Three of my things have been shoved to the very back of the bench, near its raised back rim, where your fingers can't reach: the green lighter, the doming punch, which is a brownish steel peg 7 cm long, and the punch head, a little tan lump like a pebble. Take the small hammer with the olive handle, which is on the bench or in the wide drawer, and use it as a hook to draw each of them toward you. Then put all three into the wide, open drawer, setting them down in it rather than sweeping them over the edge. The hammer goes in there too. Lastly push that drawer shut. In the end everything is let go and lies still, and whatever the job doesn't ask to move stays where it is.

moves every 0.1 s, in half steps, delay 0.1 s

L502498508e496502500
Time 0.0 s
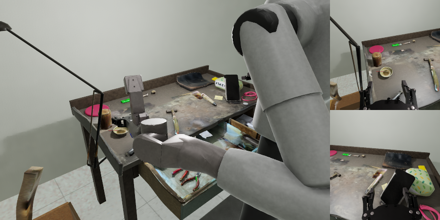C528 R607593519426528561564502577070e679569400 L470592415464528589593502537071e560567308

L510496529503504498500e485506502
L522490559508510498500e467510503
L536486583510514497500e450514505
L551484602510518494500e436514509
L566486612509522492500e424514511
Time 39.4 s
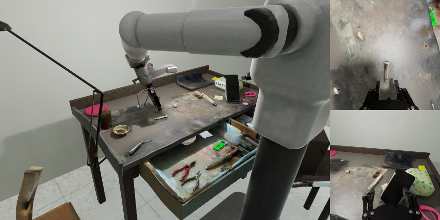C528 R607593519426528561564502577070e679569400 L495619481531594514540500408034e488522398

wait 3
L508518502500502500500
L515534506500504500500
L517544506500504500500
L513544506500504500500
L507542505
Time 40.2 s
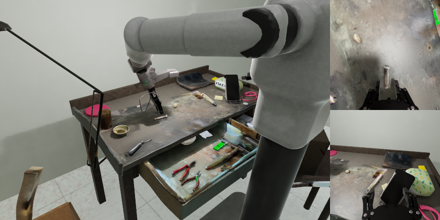C528 R607593519426528561564502577070e679569400 L498626482532594513537500407034e490526400

L504538502
L500530500
L500526500
L500514500
L500504500
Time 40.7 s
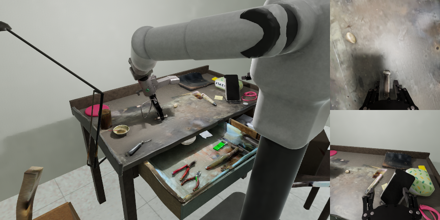C528 R607593519426528561564502577070e679569400 L499633482532594512537500407034e493531403

hold
hold
L498502501500500500465
L498500501500500500465
L500500500500500500479
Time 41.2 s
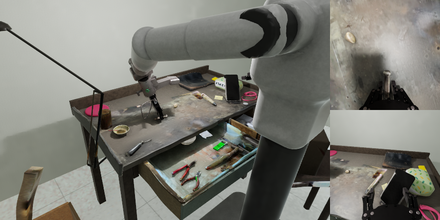C528 R607593519426528561564502577070e679569400 L499634482532594512537500407018e493531403

L500500500500500500485
L500500500500500500485
L500500500500500500485
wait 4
L500472500
L500444500
L517420490502492499490
L538412478502484499490
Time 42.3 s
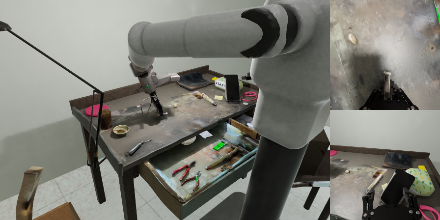C528 R607593519426528561564502577070e679569400 L499627481531594512538499408015e490527400

L574442451502474499490
L602474433502464499490
L620496416501462497490
L623496417501462497490
L623500412500462496490e487574429
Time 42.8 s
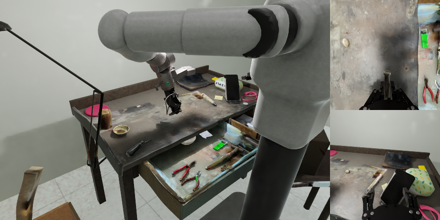C528 R607593519426528561564502577070e679569400 L518619467524594522566501425015e480522382

L622502415500462496490e500600436
L623506417502460495490
L622510415502460495490
L601540427500466496490
L586568437498470497490e533572497
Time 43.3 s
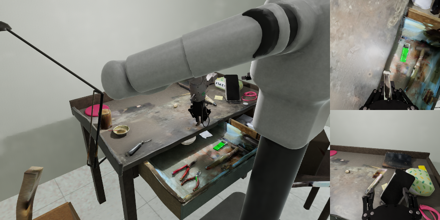C528 R607593519426528561564502577070e679569400 L542621449515594531587502451015e482542370

L556588461497484495490e523538512
L516596484
L495598498
L499598498
L499580498
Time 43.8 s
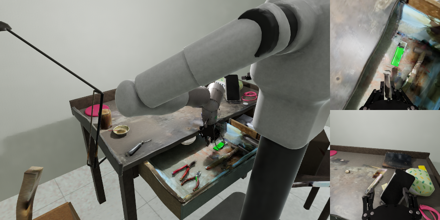C528 R607593519426528561564502577070e679569400 L551643444514594532592500460015e488554371

L499562498
L500544500
L502534499
L502518499
L502506499
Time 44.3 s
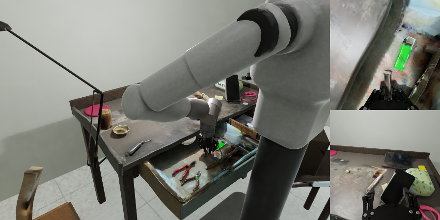C528 R607593519426528561564502577070e679569400 L550656444514594531592500460015e491557373

hold
hold
L501500502500500500530
L501500502500500500530
L501500502500500500524
L500500500500500500506
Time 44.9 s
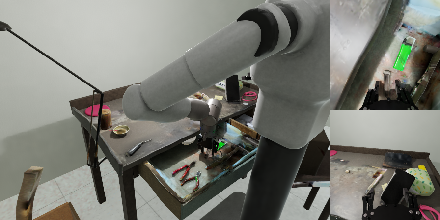C528 R607593519426528561564502577070e679569400 L551656444514594531592500460040e491557373

hold
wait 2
L501472497
L500444496
L499408498
L498386497
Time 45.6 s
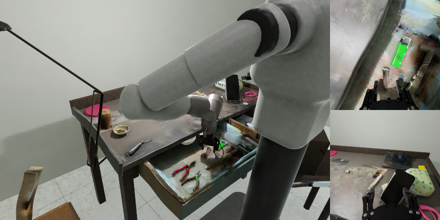C528 R607593519426528561564502577070e679569400 L551649442514594530592499460043e489555372

L492378514
L482380533
L458416577
L441450611
L429474626e497448571
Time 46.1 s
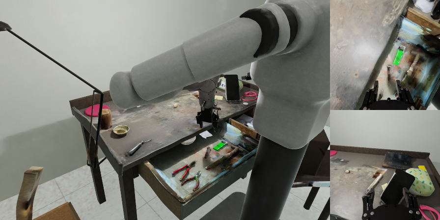C528 R607593519426528561564502577070e679569400 L547625450515594530591498459043e485547373

L428482628e503444579
L424488626
L426488625
L428488621
L428488624
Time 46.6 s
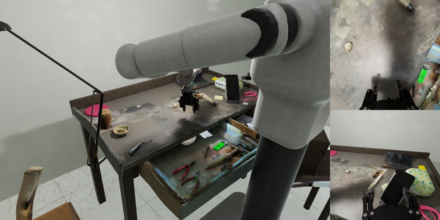C528 R607593519426528561564502577070e679569400 L531622481516594531591498459043e488536391

L433488616e547454584
L435488608e558460582
L443490583501498506500
L456492560500496504500
L478496531
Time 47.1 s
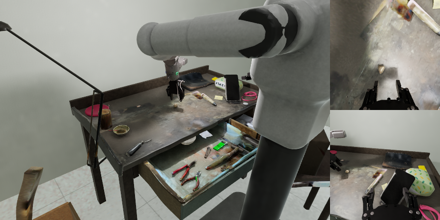C528 R607593519426528561564502577070e679569400 L517620505515594531592499460043e498528409

L489498513
hold
hold
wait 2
L500504504501490502500
L503510510501478502500
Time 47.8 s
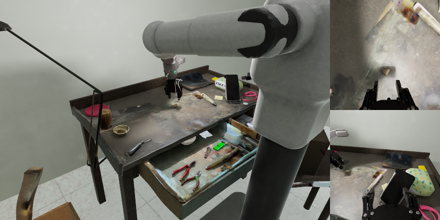C528 R607593519426528561564502577070e679569400 L515619508513594531593500462043e502529412

L515518510501468497500
L516520512500464496500
L515528510498470497500
L512532509499474498500
L509540504499484498500
